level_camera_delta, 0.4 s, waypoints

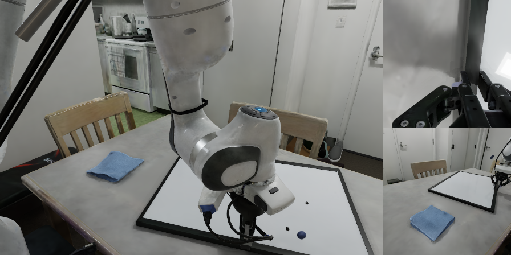R 131 512 463, 2 100 6, 26 -6 96, 19. Camera 537, 0 41 91, 100 0 0

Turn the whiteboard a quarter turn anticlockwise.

R499472496495499503481
